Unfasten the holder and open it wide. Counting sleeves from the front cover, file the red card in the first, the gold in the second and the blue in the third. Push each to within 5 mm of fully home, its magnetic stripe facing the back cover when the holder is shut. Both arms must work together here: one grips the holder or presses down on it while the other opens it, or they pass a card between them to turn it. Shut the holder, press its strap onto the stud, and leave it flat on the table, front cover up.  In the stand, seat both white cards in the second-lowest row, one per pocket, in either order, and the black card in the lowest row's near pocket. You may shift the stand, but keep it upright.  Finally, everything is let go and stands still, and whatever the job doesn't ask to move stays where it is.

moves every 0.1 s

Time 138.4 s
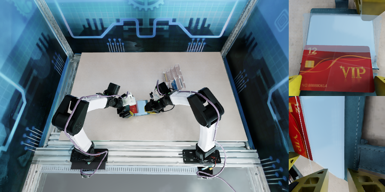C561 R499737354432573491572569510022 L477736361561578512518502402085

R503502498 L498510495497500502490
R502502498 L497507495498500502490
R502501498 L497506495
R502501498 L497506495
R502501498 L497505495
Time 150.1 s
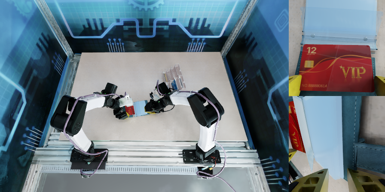C561 R499737354432573491572569510022 L470738359554583509520498402085

L510479506505503494490
L510479506505503494490
L511479508506503493490
L512479511507503493490
L512481512507503493490
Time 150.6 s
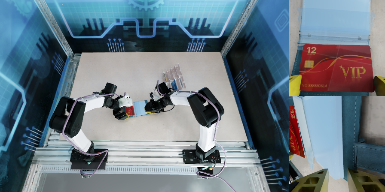C561 R499737354432573491572569510022 L470735358555583508520496402085

L510486511506503494490
L507491507505502496490
L504496505504502498490
L503497505504501499490
L502499504503501499490
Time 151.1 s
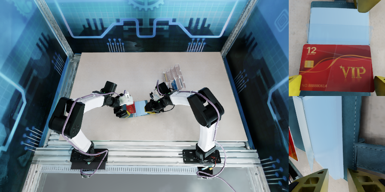C561 R499737354432573491572569510022 L472733359559580510518499402085

L501499503
hold
hold
hold
hold
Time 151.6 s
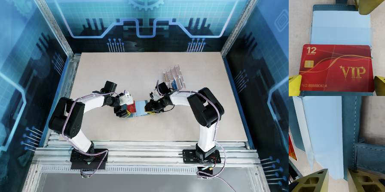C561 R499737354432573491572569510022 L473732360559580511517500402085

L504501499499500504490
L508500499498500507490
L511500499497499510490
L508503498496497513490
L500512496494494512490
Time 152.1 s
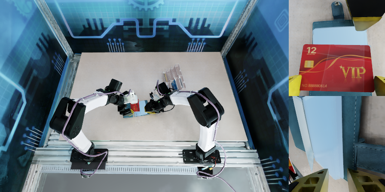C561 R499737354432573491572569510022 L480728361557581512512506401085

L494520495492493510490
L490524495492493509490
L490526496492494508490
L492525496493495507490
L494524496494495506490
